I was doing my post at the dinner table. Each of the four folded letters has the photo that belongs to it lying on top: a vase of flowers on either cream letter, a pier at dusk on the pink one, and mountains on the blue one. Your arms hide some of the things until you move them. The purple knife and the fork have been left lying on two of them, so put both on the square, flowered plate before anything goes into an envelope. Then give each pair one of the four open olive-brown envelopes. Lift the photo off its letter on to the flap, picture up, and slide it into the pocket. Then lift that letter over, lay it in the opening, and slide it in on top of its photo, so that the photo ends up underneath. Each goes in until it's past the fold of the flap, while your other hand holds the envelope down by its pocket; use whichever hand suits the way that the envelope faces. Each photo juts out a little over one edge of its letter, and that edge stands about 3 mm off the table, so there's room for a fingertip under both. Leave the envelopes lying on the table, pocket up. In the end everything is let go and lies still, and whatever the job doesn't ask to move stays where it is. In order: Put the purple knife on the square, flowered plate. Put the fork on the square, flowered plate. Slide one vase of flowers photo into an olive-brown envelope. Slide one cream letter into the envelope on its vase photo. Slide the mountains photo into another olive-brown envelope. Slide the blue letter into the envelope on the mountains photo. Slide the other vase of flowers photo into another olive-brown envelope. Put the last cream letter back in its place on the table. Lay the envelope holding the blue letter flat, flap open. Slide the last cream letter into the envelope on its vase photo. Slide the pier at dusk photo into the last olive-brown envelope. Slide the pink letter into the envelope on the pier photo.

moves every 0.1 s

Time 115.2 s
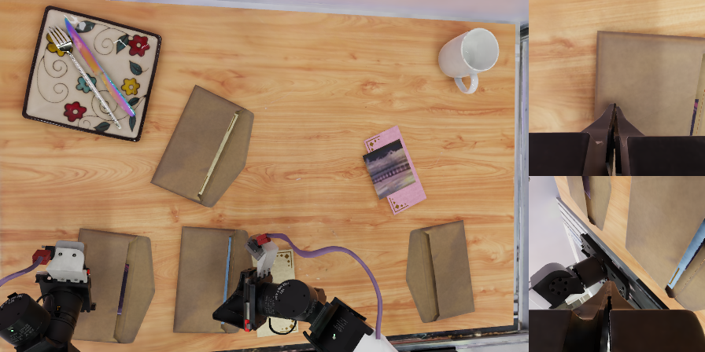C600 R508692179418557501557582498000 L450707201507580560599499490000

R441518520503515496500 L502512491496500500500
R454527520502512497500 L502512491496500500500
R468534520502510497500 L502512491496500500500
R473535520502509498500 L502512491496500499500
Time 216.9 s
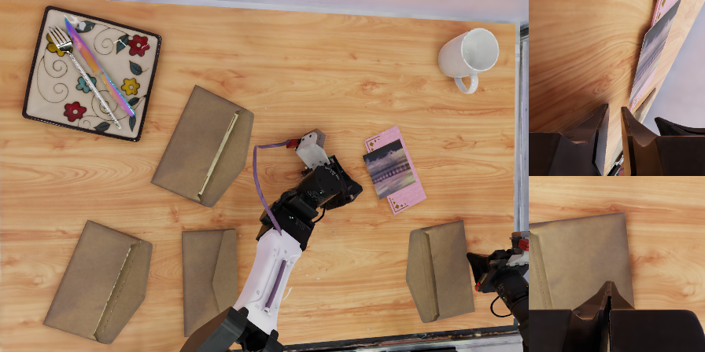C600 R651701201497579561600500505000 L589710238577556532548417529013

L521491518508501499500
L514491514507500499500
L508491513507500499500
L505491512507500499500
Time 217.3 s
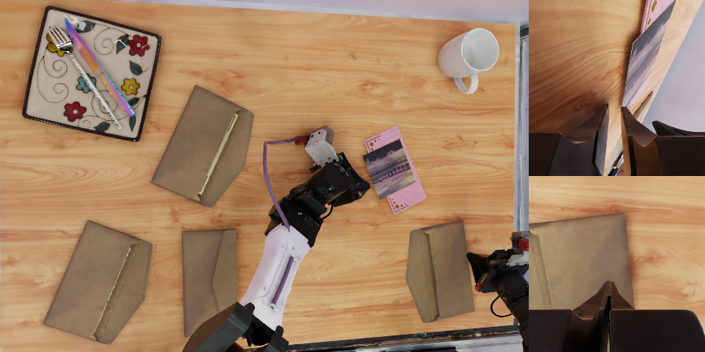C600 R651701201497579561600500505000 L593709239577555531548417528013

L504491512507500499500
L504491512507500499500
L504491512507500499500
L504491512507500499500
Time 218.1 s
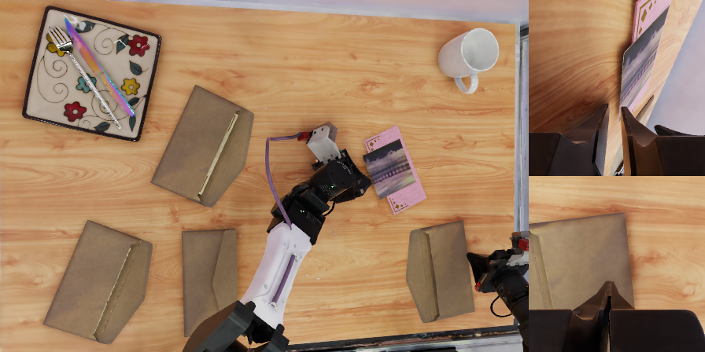C600 R651701201497579561600500505000 L593709241577555533550417524013

L501493503
L501493503
L501493503
L501495502
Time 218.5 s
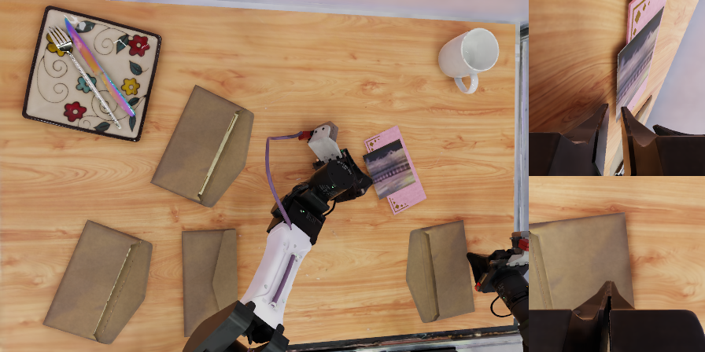C600 R651701201497579561600500505000 L594708241577554534549416523013

L500496501
L500497500
L500497500
L500498500
L500498499
L500498499
L500498499
L500498499
L500498499
hold
L500498499
hold
L501505499501500498500
L502512499502500496500
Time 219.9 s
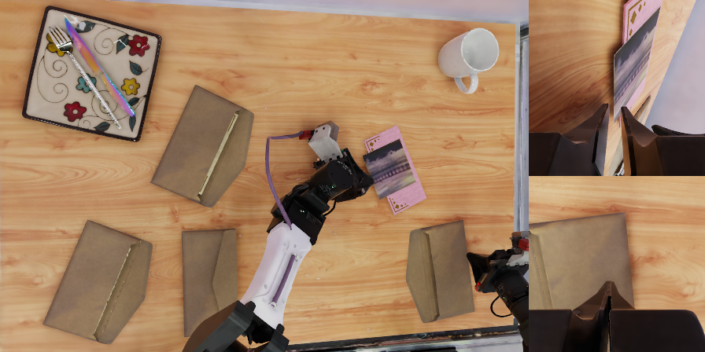C600 R651701201497579561600500505000 L594708242578552535547415522013

L507514501502500497500
L510518501499500500500
L509515501498500501500
L508509500
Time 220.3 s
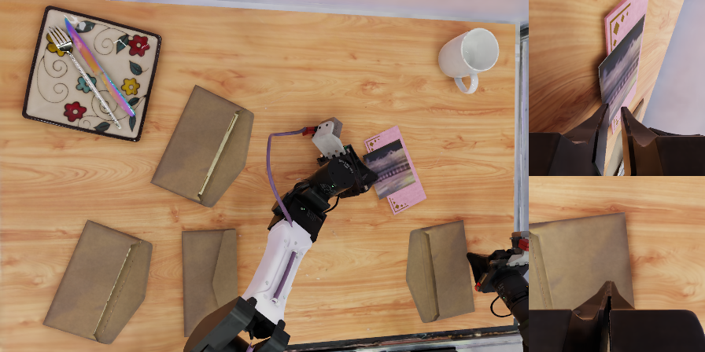C600 R651701201497579561600500505000 L596706244580548537544412519013

L504509496498501502500
L503512494497501503500
L502513494497501503500
L502513494497501503500
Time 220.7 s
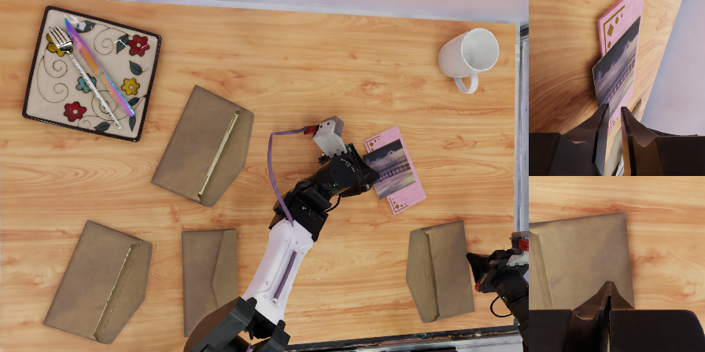C600 R651701201497579561600500505000 L596706245580548537544412519013

L502513494497501503500
L502513494498501502500
L502513494498501502500
L502513495
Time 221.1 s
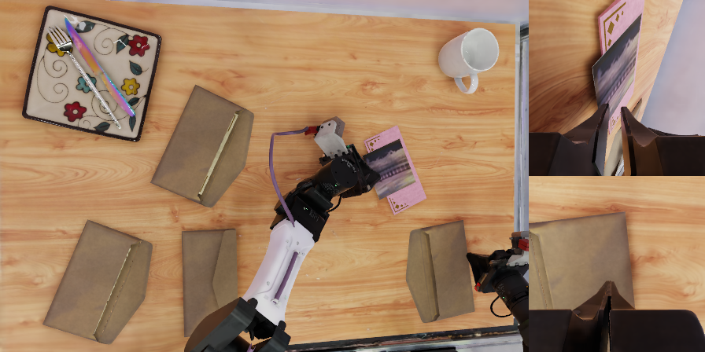C600 R651701201497579561600500505000 L597706244580549536545413520013

L501512496
L499507499
L499501501
hold
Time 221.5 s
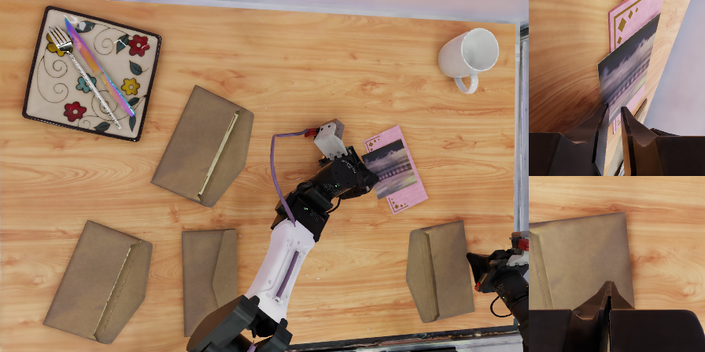C600 R651701201497579561600500505000 L597709243579550535546413521013

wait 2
L500495501
L500489502501500499500
L494485498
L488481495
L477464490503501496500
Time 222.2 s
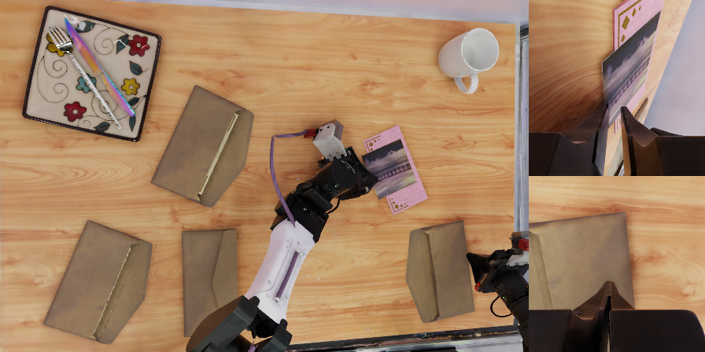C600 R651701201497579561600500505000 L596709242579551534546414522013

L467446486505501492500
L475451491507501490500
L488460502510500488500
L502478511510500491500
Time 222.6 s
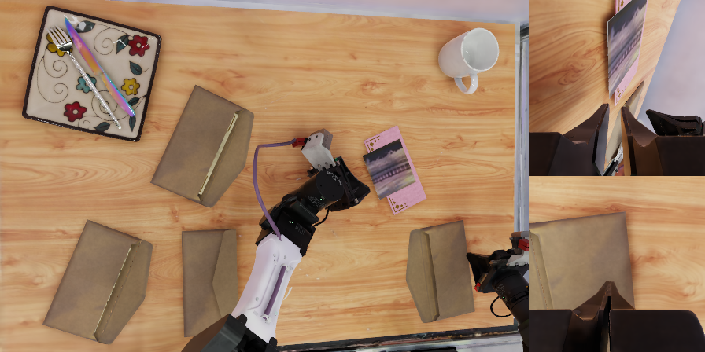C600 R651701201497579561600500505000 L590703237581548534543412520013

L506500507505500496500
L507512507502500499500
L509519508500499501500
L511512508501500502500
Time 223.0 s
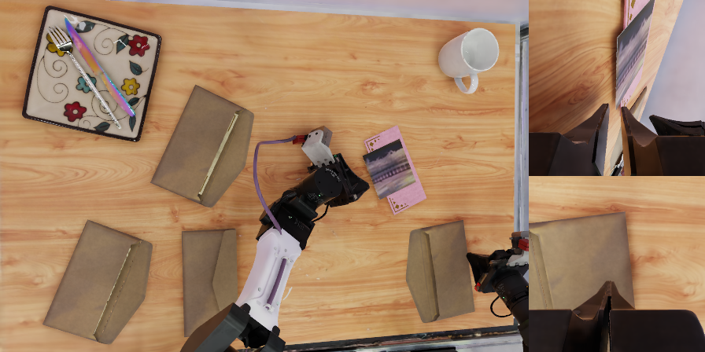C600 R651701201497579561600500505000 L591708239581548534543412521013

L512503507
L510495505
L506494504
L501498503
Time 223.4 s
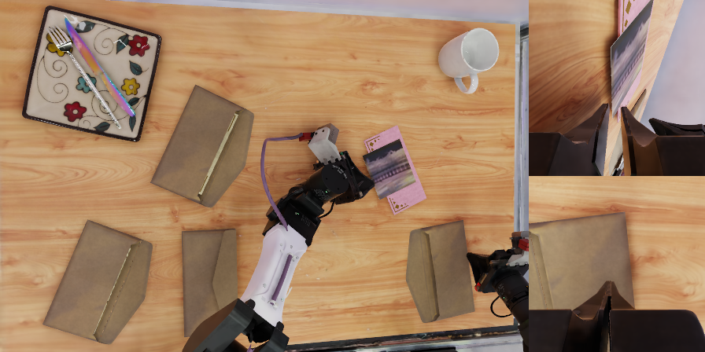C600 R651701201497579561600500505000 L594708240581548533543412520013

L499500503
L500500503
L500499503
L500499503
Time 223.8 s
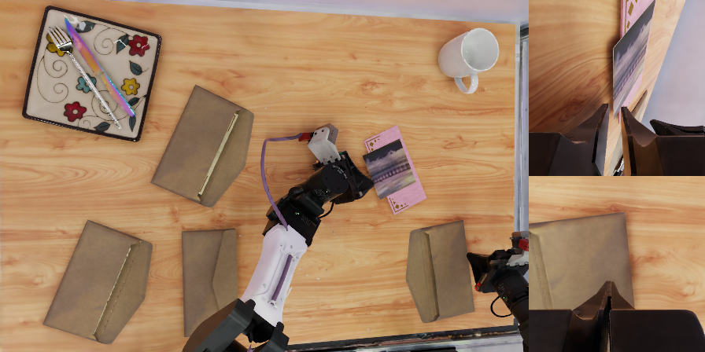C600 R651701201497579561600500505000 L594708240581548534544412520013

L500499502
L500498501
L501498500
L501498500
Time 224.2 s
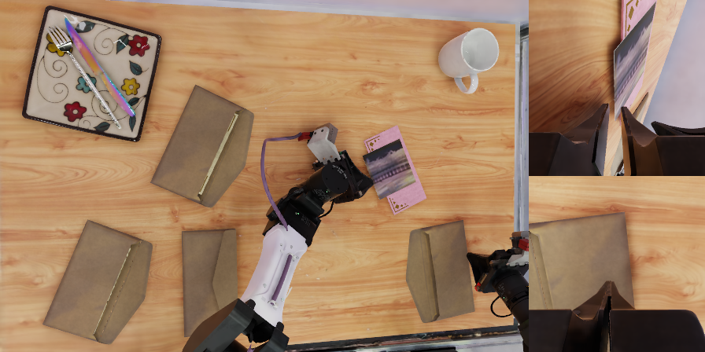C600 R651701201497579561600500505000 L594708241580548535544412519013

L501498500
L501498500
L500498500
L500498500
L501506499499499501500
L501514498
L507514501498499502500
L513513503
L512504505
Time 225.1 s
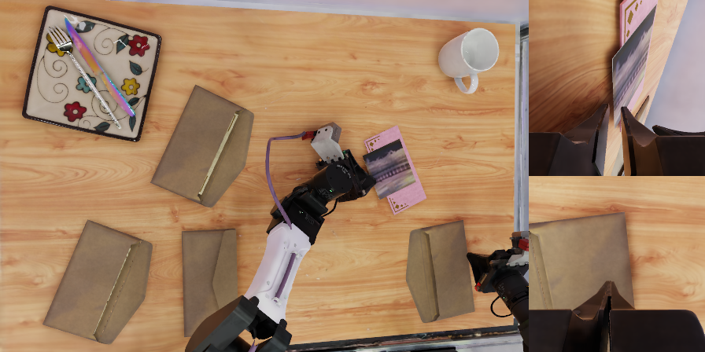C600 R651701201497579561600500505000 L597709242580548536544412518013

L507499501498499501500
L500499499497499502500
L497500500497499502500
L498500500
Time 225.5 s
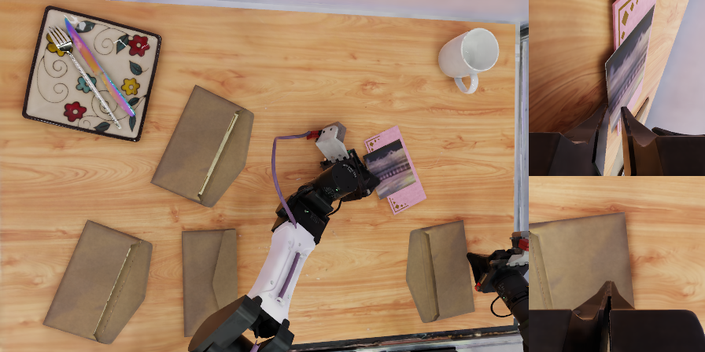C600 R651701201497579561600500505000 L598709242580549535545413519013

L498499500
L498499500
L498499500
L498500500
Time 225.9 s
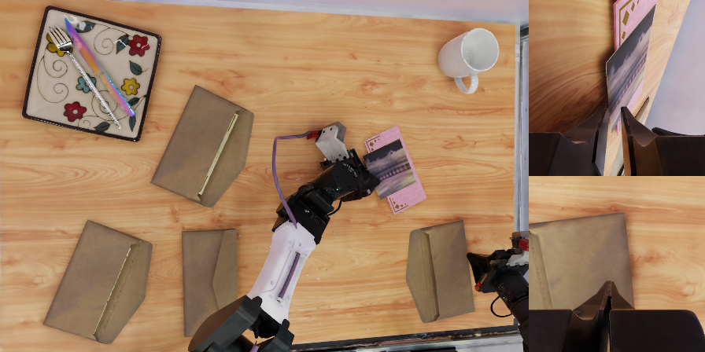C600 R651701201497579561600500505000 L598709242580549535546413519013

L498499501
L498499500
L498499500
hold
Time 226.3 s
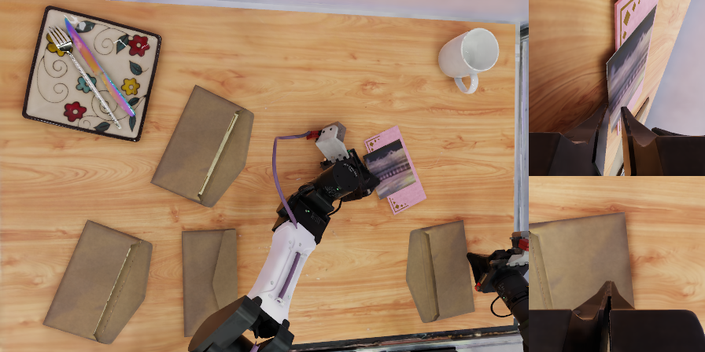C600 R651701201497579561600500505000 L598709242580550535546413520013

hold
hold
L499498500500500500487
L499497501500500500487
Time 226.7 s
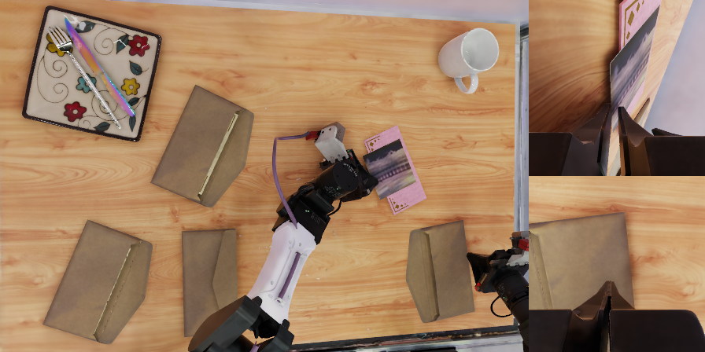C600 R651701201497579561600500505000 L598710241579551534546414521006

R502508502501501500500 L500495501501500499492
R504516504503501499500 L500494501
R503522503502501499500 L502481503503500497500
R500526498500501500500 L504467505505500495500
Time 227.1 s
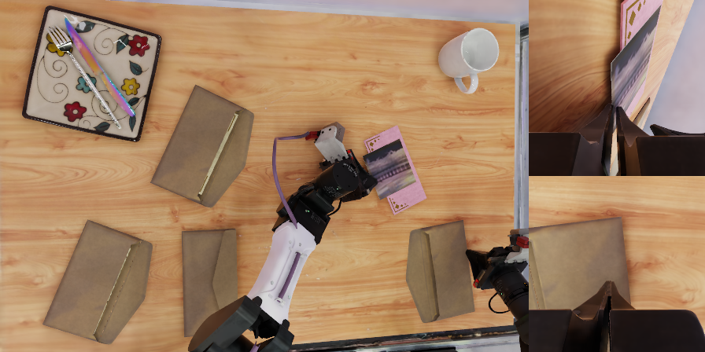C600 R651703202497578562600500505000 L598710241579551534546414521004

R498524492498501501500 L504448505507500488496
R498520489496501500500 L504429504510500482496
R499517487496501500500 L504424489511502480496
R499516486495501500500 L506426474511504479496
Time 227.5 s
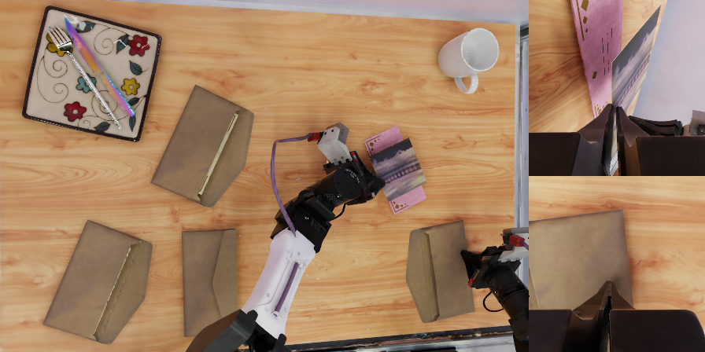C600 R651707201497580560600500505000 L597698240582544538539410519004

R498515487495500501500 L509447453508507485496
R498513488496500500500 L513467436506510490496
R498513489496500500500 L517481424504512494496
R498512489496500500500 L516488421504512495496
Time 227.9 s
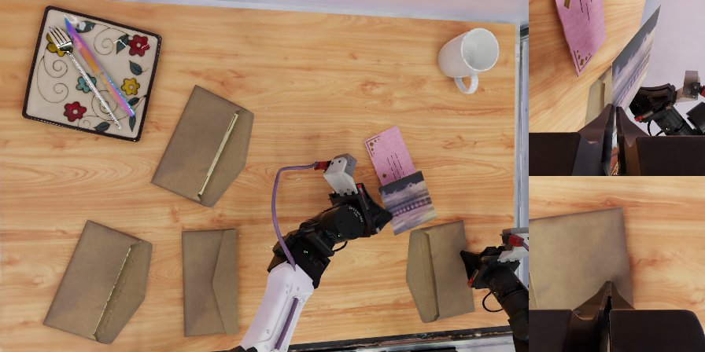C600 R651707201497580560600500504000 L599693221586541531538409515004

R498512489496500500500 L513488426504510495496
R498512489496500501500 L511487431504508495496
R498512489496500501500 L511486432504507496496
R498512489496500501500 L512487431504508496496
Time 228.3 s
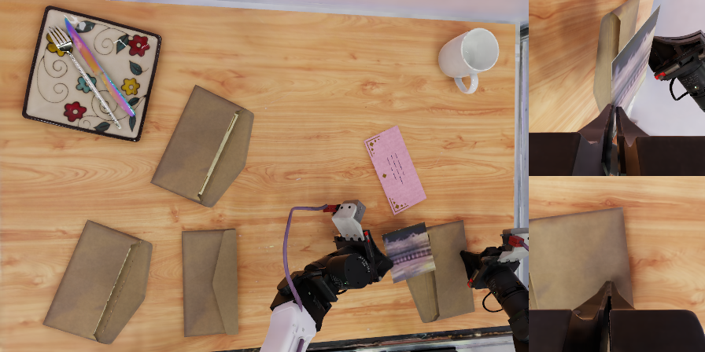C600 R651707201497580560600500505000 L601695197587544521542410512004

R497512489496500501500 L513497440503507499497
R497512489496500500500 L515508451502506501497
R497511489496500500500 L517518473501503504497
R497512489495500500500 L516527488500501507497
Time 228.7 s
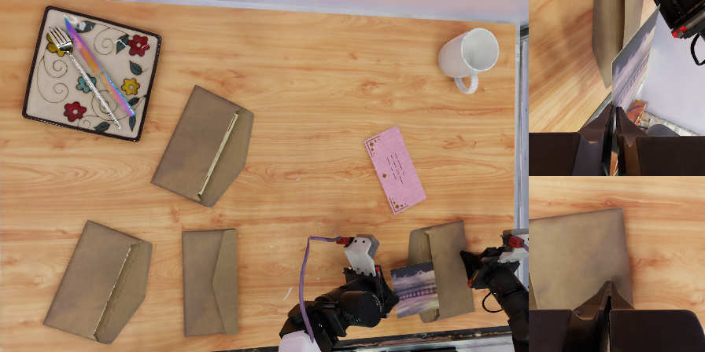C600 R651707201497579561600500505000 L605696181587546514546411508004

R497512489495500501500 L516535499499499509497
R497512489495500501500 L518540504499499509497
R497512489495500501500 L516533502499500506497
R497512489495500501500 L516523500
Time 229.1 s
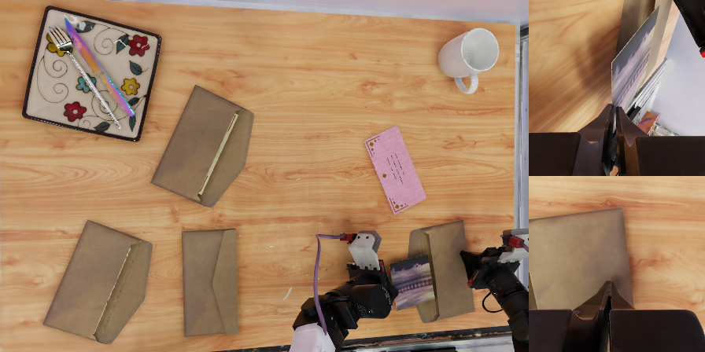C600 R651707201497579561600500505000 L609705182583554515553416511004

R497512489495500501500 L512512499
R497512489495500501500 L510506498
R497512489495500501500 L507505498
R497512489495500501500 L506507497
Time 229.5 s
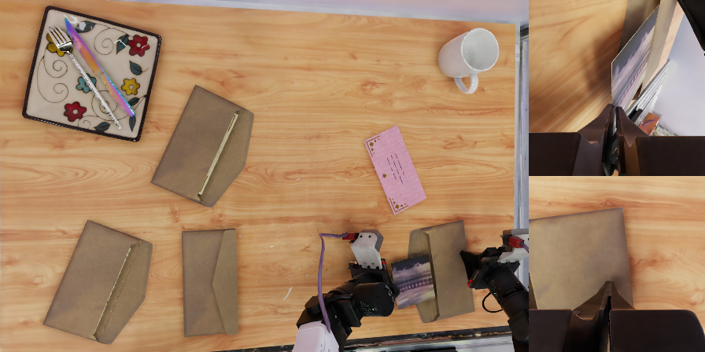C600 R651707201497579561600500505000 L610706182582555515554416511004

R497512489495500501500 L506506497
R497512489495500501500 L506506497
R497512489495500501500 L506505498
R497512489495500501500 L505502500
R497512489495500501500 L504498501502501497497
